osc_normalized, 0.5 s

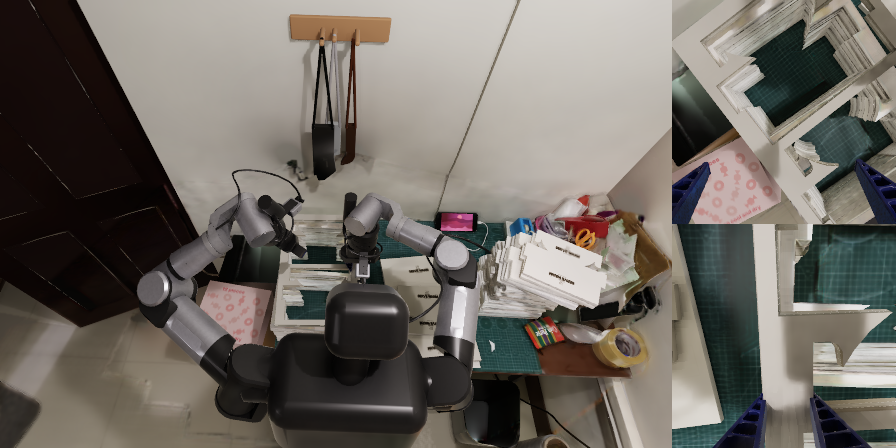R 401 -36 201, -19 2 -98, -3 100 3, 30. L 412 173 343, 35 -24 -91, -57 -82 0, 103. Camera -186 34 1368, 55 0 -84, 3 -100 2

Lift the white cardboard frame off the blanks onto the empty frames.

[-0.009, 0.017, -0.004, 0.005, 0.008, -0.074, 1.00, 0.000, 0.000, 0.000, 0.000, 0.000, 0.000, -1.00]
